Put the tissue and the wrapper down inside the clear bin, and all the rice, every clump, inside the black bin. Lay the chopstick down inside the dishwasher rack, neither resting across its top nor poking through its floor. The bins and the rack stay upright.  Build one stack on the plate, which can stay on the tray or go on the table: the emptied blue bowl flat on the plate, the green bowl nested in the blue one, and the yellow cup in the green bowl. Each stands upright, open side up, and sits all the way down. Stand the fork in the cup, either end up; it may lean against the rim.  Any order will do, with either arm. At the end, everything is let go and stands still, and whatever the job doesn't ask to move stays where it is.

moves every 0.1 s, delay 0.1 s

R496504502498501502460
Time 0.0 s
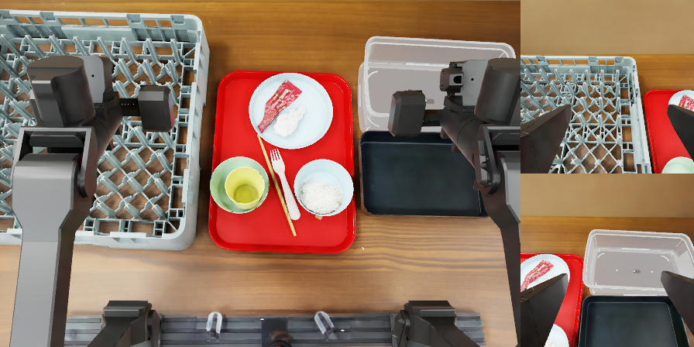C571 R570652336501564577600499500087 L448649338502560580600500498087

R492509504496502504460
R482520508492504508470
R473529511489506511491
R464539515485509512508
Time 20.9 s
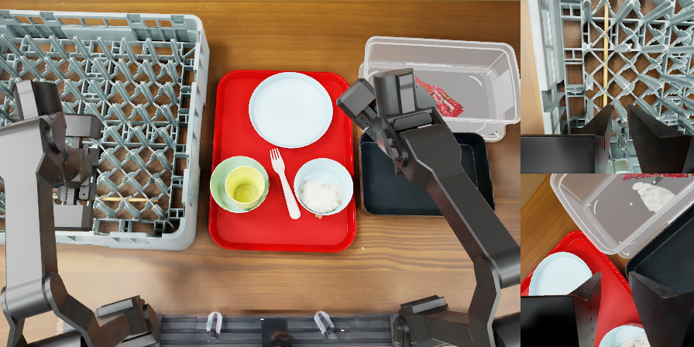C571 R553688339502581558577536447026 L427685312492599513503487599014

R454514453511449480500
R457519456513448480500
R460522461516449480500
R462525463518451480500
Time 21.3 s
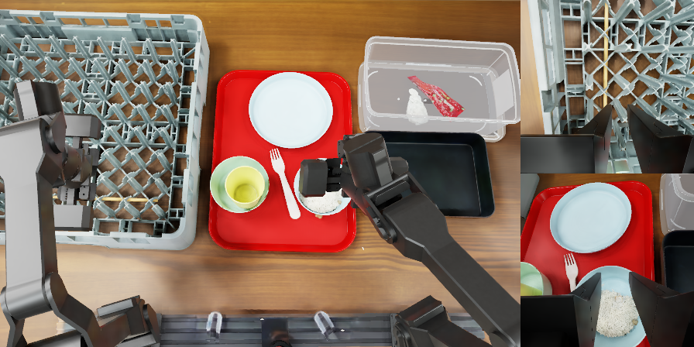C571 R535694320477575563597514518026 L427685312492599513503487599014

R467523468518458482500
R472519472517463485500
R481513481512475491500
R488509487508484495500
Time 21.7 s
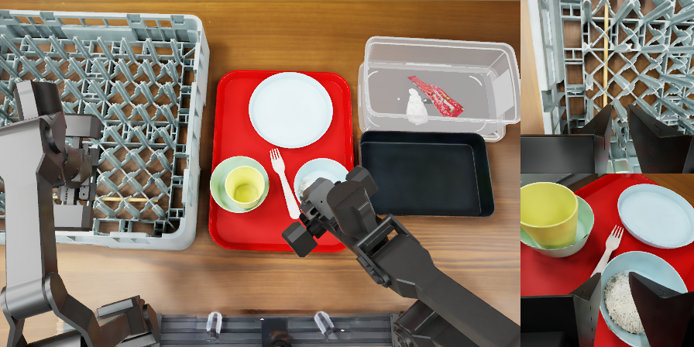C571 R523702308457568560572485568026 L427685312492599513503487599014

R495504495504493498500
R499503498
hold
hold
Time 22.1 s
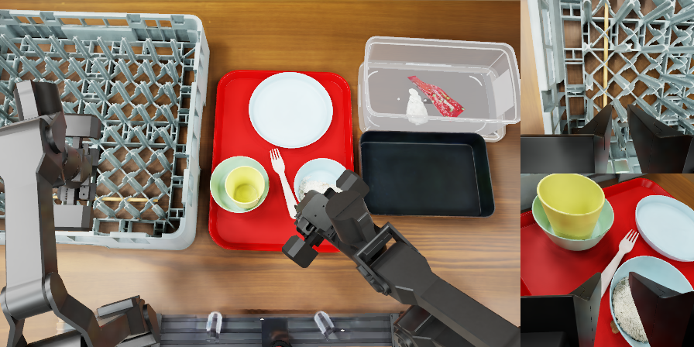C571 R521703306453566559564479574026 L427685312492599513503487599014

hold
R500507500
R501513501499500499500
R502520503
R502523504
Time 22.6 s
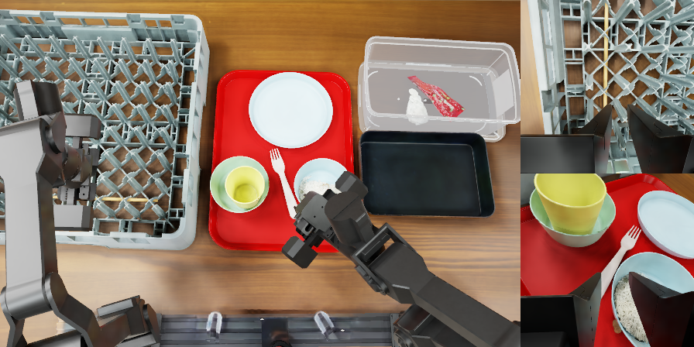C571 R521707306454566559564479574026 L427685312492599513503487599014

R502521503
R502516504
R501509502500500500474
R501505501500500500474
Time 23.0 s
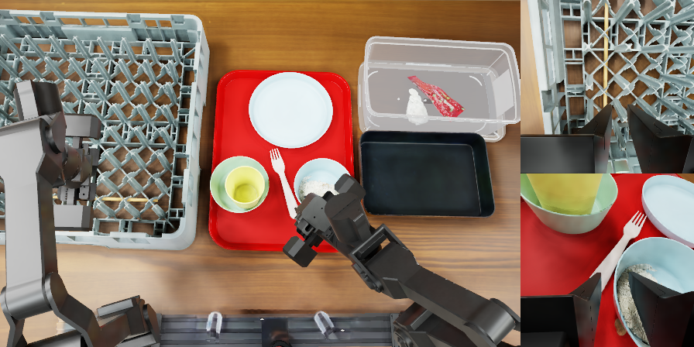C571 R522714307454566559564480574019 L427685312492599513503487599014

R500502500500500500488
hold
R500494499
R501489498
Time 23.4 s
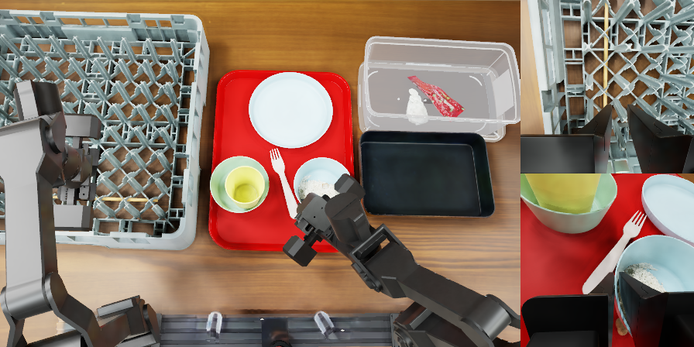C571 R522714307453566558564480574003 L427685312492599513503487599014

R501474500
R501463500
R500467500
R500478499
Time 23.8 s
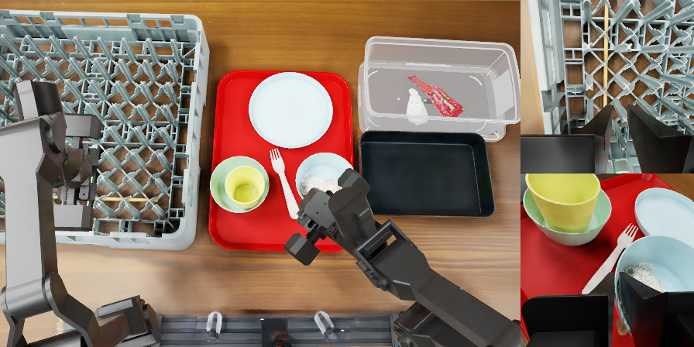C571 R522705307454567558564480574003 L427685312492599513503487599014

R500489500
R500495501
hold
hold
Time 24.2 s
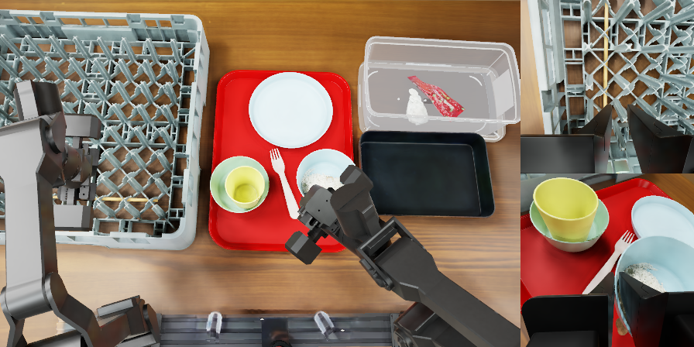C571 R522701307454567558564480574003 L427685312492599513503487599014

hold
hold
R505497504499505503497
R509494507497510506497
R523489516494522514497
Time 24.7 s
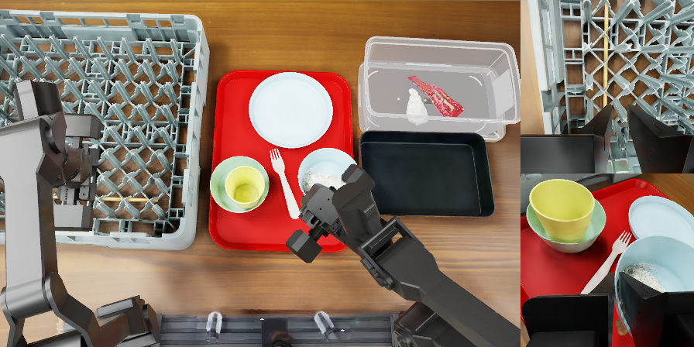C571 R523700308454566559567482572003 L427685312492599513503487599014

R534485524492532520497
R545480532491541528497
R549478535490545533497
R553476537493546536497
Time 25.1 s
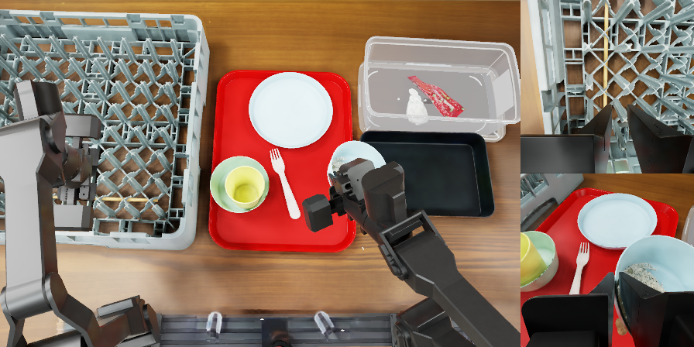C571 R537694318467561572594512533003 L427685312492599513503487599014

R552475536495545537497
R551479532498542538497
R548480528500540538497
R545489516502537539497
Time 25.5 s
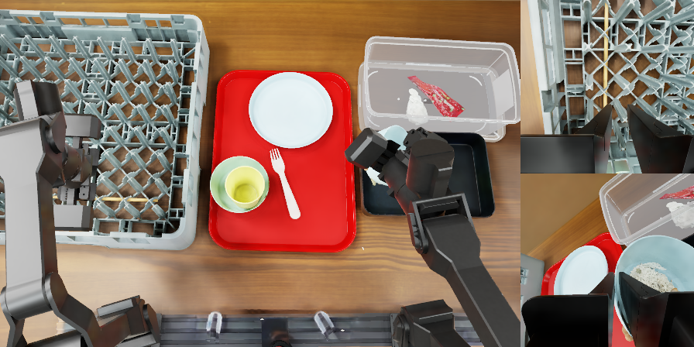C571 R557685332488554583577558474003 L427685312492599513503487599014

R541494507504534539497
R540504498506532540497
R539507495508531540497
R535512492508528536497
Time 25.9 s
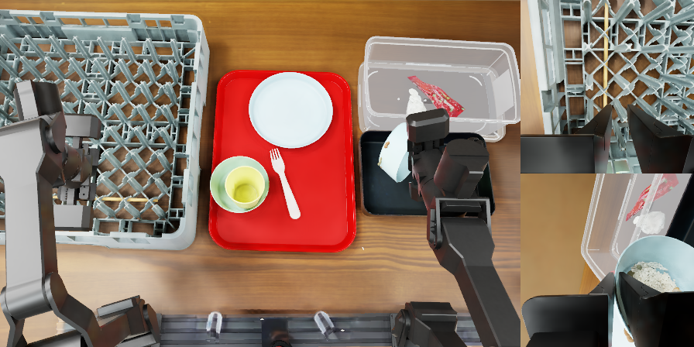C571 R574683334504546589517587454003 L427685312492599513503487599014

R529511491509524533497
R523509488509520529497
R520508487509518528497
R515507486509515526497
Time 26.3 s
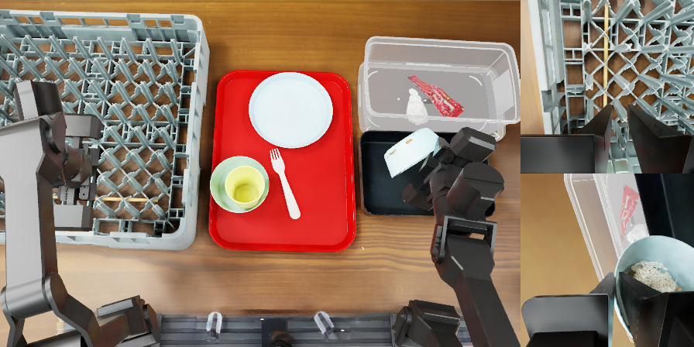C571 R585687330516539591464588469003 L427685312492599513503487599014

R513509485510515526497
R510511485510513526497
R508511484510512525497
R506509488508509518497
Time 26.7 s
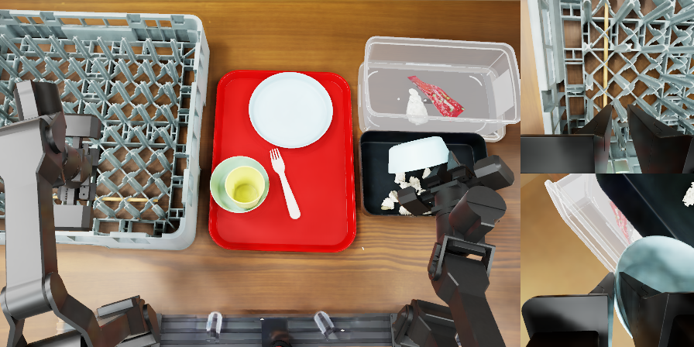C571 R590690324523533591431572491003 L427685312492599513503487599014

R503506492505506512497
R502503496502503506497
R501502498
hold
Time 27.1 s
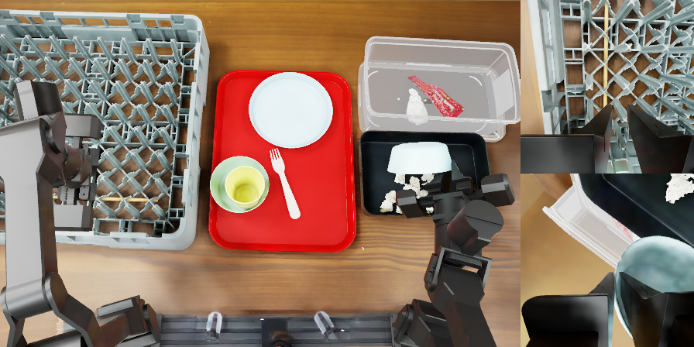C571 R591692322525531592421561501003 L427685312492599513503487599014

hold
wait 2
R500496499498499496497
R500490499497497492497
R498479500493493483497
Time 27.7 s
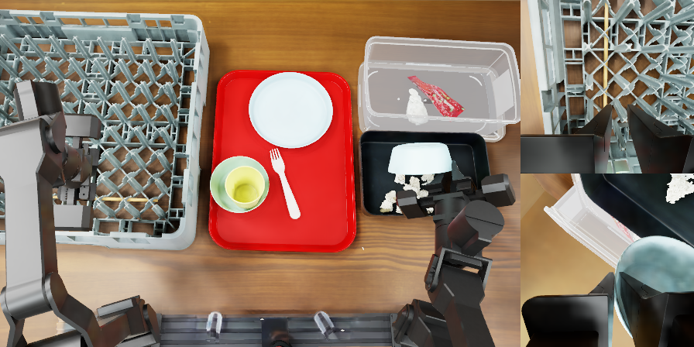C571 R591691321525531592423563500003 L427685312492599513503487599014

R495471501490489476497
R484470505488481469497
R474473508487475465497
R461482513489468463497
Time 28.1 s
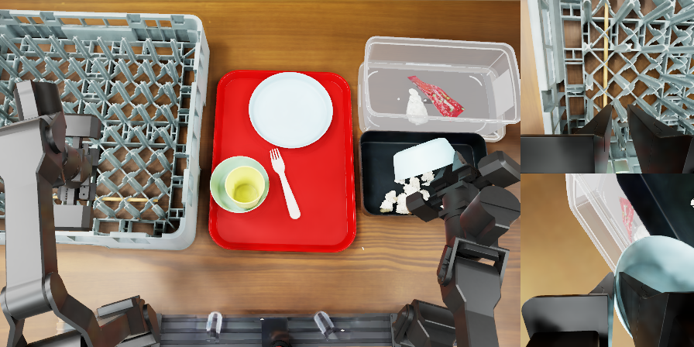C571 R587681323518537591451584476003 L427685312492599513503487599014

R452491517490464462497
R445497520493462462497
R441498521496460463497
R440499521500460463497
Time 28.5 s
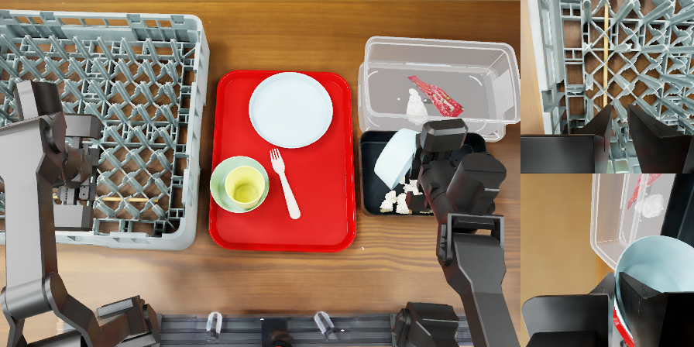C571 R568678330492545589516589456003 L427685312492599513503487599014

R440500521502460464497
R441499521505460464497
R441500521507460465497
R441499520510460468497
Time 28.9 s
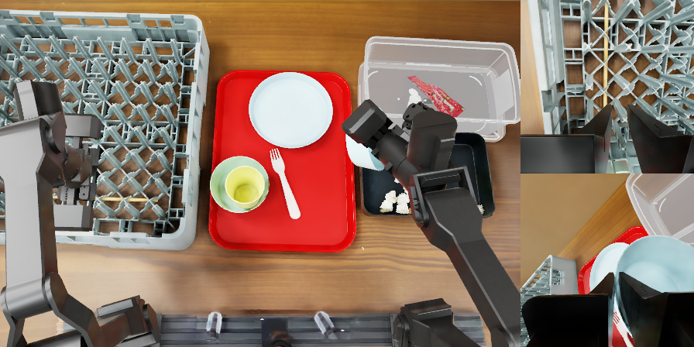C571 R544678338467553578574566486003 L427685312492599513503487599014

R441500521511460468497
R442500520513461470497
R444501519514462472497
R455513516515466475497
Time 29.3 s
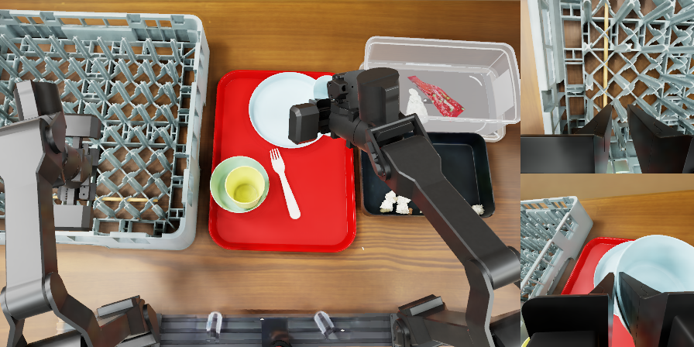C571 R521679347451560563587528541003 L427685312492599513503487599014

R466525513514469478497
R480545508513473480497
R489556505514475481497
R496555502510482486497
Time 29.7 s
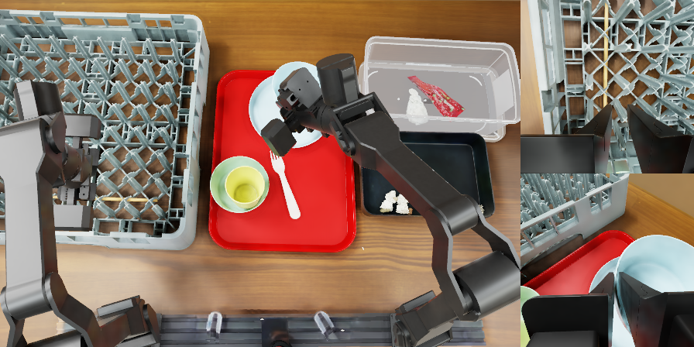C571 R510692351444565551564495576003 L427685312492599513503487599014

R499545501507488490497
R500533501504493495497
R499528501502496498497
R499521501
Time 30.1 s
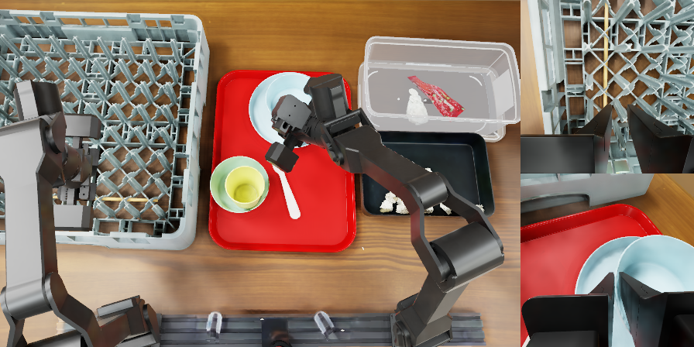C571 R509709351444567548549480585003 L427685312492599513503487599014

R500518501
R500510500
R500504499
R501502499
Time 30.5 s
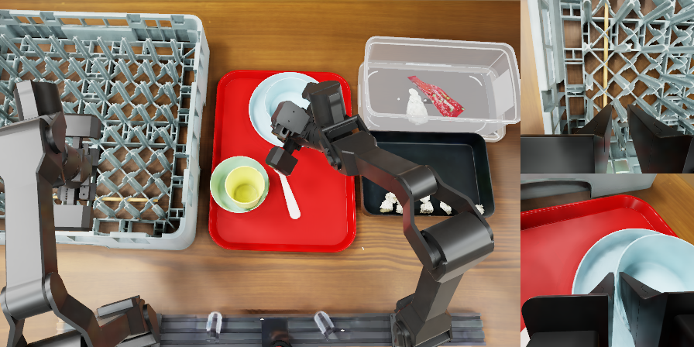C571 R509713352443566549549479585003 L427685312492599513503487599014

R501503499
R500502499
hold
R500501500500500499519
R500501500500500499519
R501501500500500500516
hold
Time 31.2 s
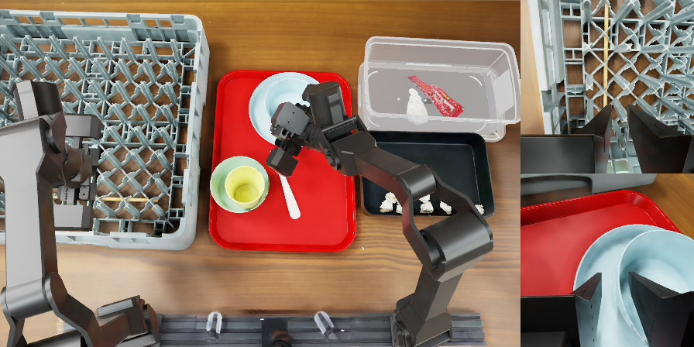C571 R509715351444568548549480585023 L427685312492599513503487599014

hold
hold
hold
R499492498499500500500
R498484496
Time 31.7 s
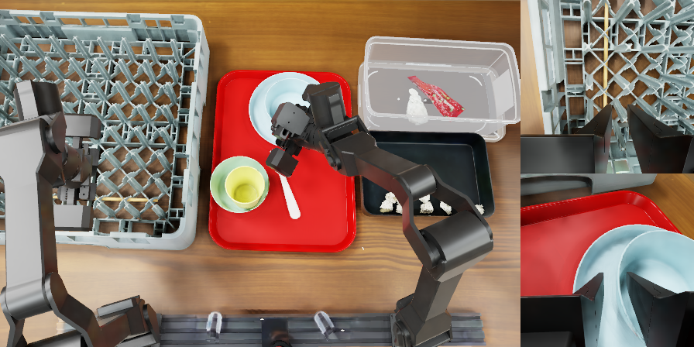C571 R509714351444567548548480585021 L427685312492599513503487599014

R492477490494497495500
R486477484488494490500
R479480475478489483500
R474486468472484478500
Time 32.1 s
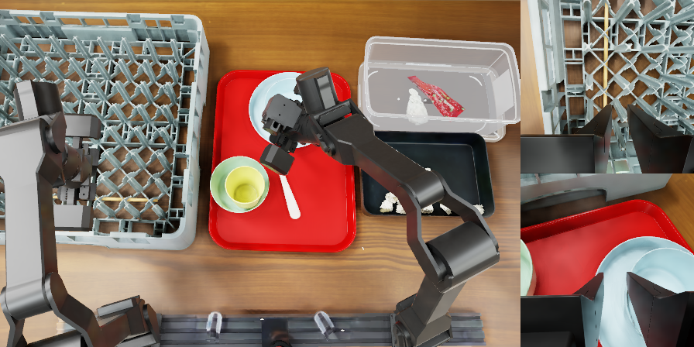C571 R505706347448577536542487590021 L427685312492599513503487599014

R474486469471483478500
R477489469472483479500
R483491479481488485500
R490495486488492490500
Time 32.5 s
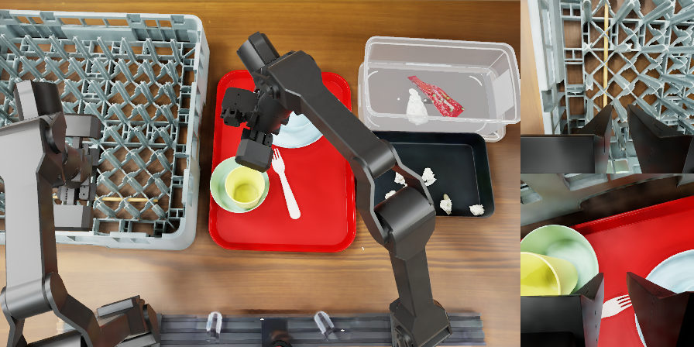C571 R495701335470595492520515597021 L427685312492599513503487599014

R495499495495496496500
R499500498
hold
hold
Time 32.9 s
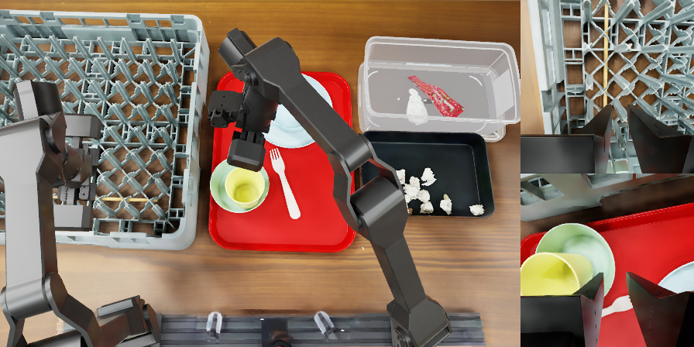C571 R493700333476596483516521596021 L427685312492599513503487599014

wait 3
R499507499
R499515498
R499525497
R498529496
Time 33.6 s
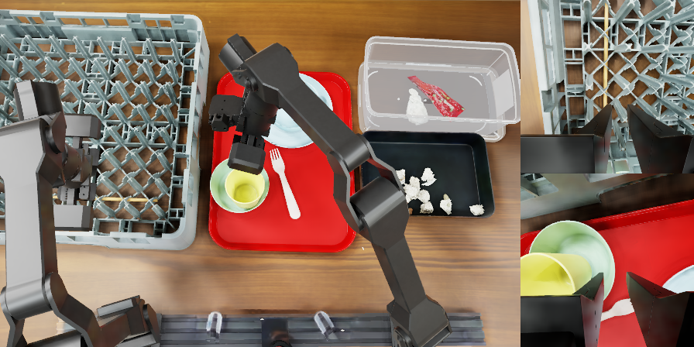C571 R493704332476596483516521596021 L427685312492599513503487599014

R498525497
R499520498
R499509499500500500479
R499504499500500500479
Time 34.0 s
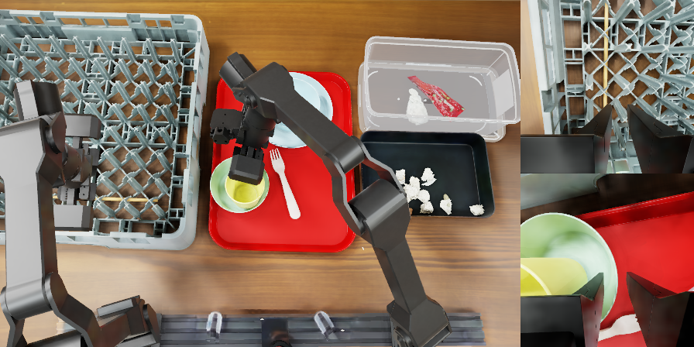C571 R493714331476596483515521596015 L427685312492599513503487599014

R499500500500501500492
hold
R500492501
R500485500
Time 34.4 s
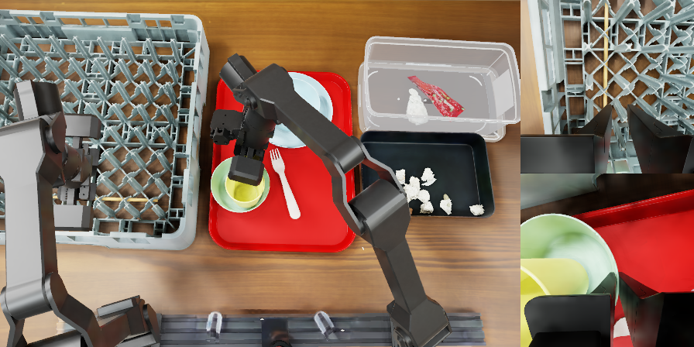C571 R493714331476596483516521596002 L427685312492599513503487599014

R501470499
R501459499
R501463500
R501474500
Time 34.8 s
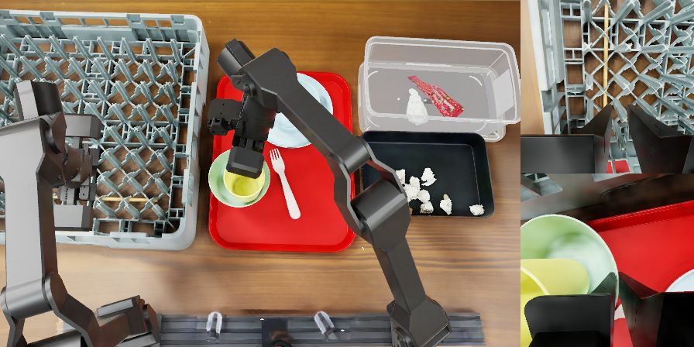C571 R493702331476596483517522596002 L427685312492599513503487599014

R500489500
R500497500
hold
hold
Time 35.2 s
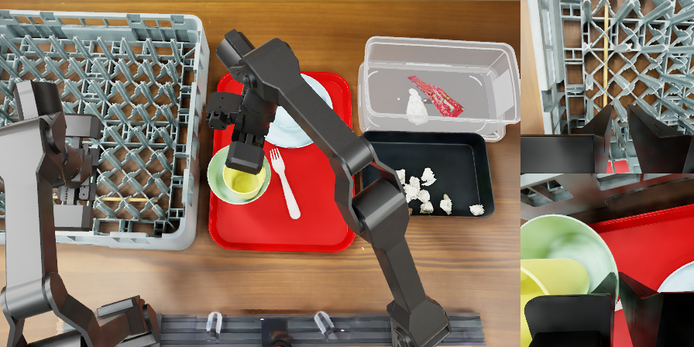C571 R493698331476596483517521596002 L427685312492599513503487599014

hold
R502499502501504500499
R505500503500508500499
R512499508500518500499
R518498512500526501499
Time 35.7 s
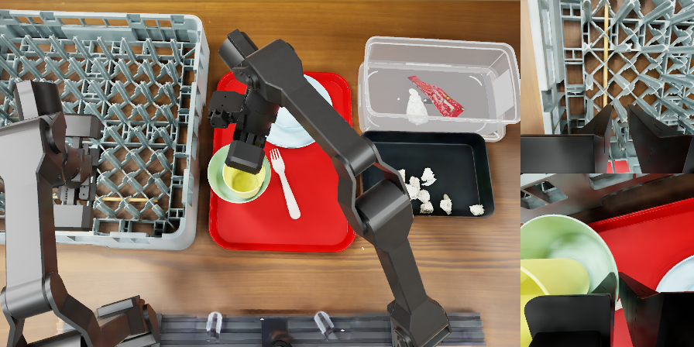C571 R494698332476596485524521595002 L427685312492599513503487599014

R525499518500537501499
R530499521499545502499
R533498522499549502499
R534498523499550502499
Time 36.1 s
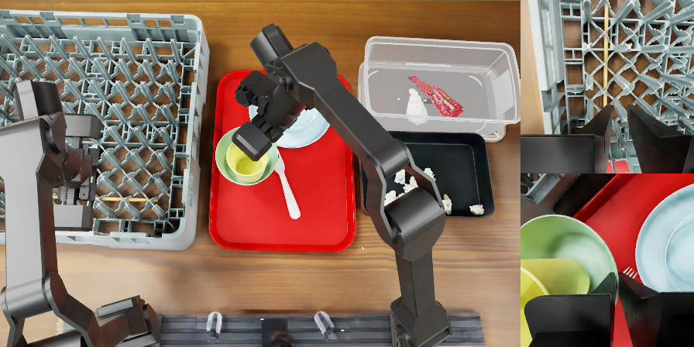C571 R505697339471596499569521569002 L427685312492599513503487599014

R534498523500550503499
R535498523499550503499
R534498522499549503499
R533497521499548503499
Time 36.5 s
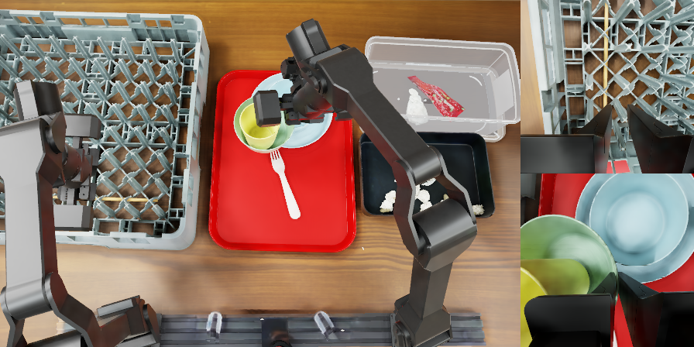C571 R518697348477596518597522509002 L427685312492599513503487599014

R528498517500541502499
R523499515501534502499
R516499510501522501499
R510499507500513501499
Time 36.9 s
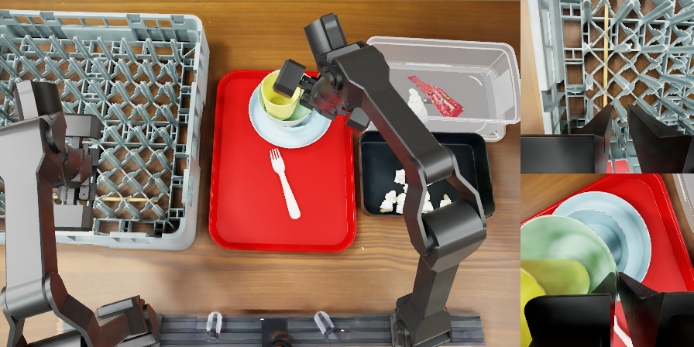C571 R528697354488595528588523459002 L427685312492599513503487599014

R504503503500505501499
R501508501
R499516501
R499522501
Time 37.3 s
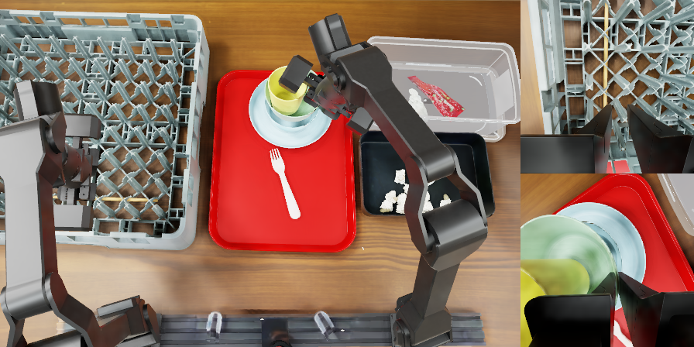C571 R530699355490595529585523452002 L427685312492599513503487599014

R500523501
R500519500
R499513501
R500511501
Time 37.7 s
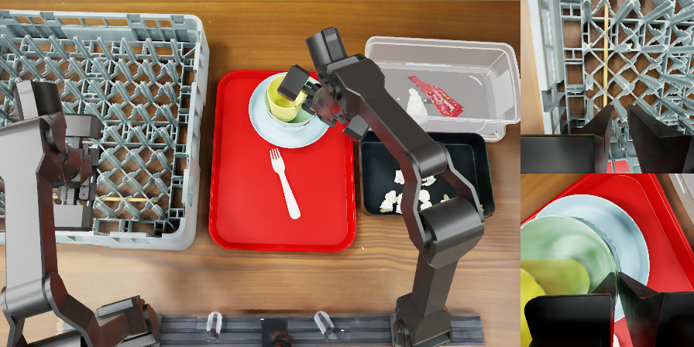C571 R530706355490595529585523453002 L427685312492599513503487599014

R500507500
hold
hold
hold
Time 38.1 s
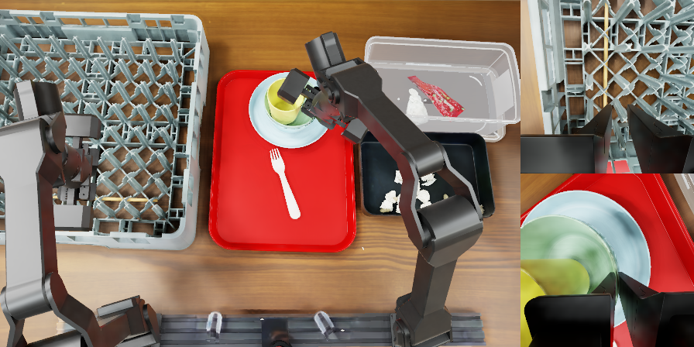C571 R530709355490595529585523452002 L427685312492599513503487599014

hold
R500500500500501500514
R500500500500500500513
R500500500500500500511
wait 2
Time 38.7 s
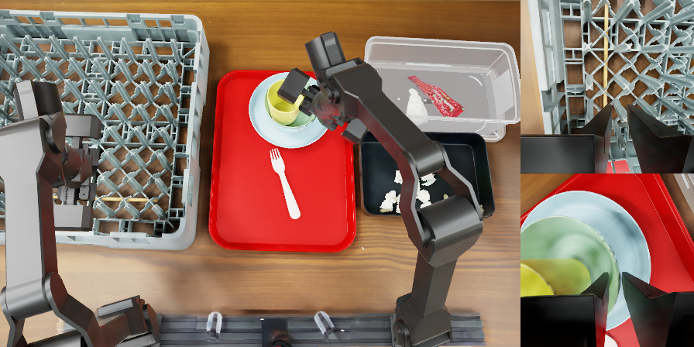C571 R530709355490595529585523452012 L427685312492599513503487599014

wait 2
R501493499
R502486498
R502476494500498499511
R502471490499495498511
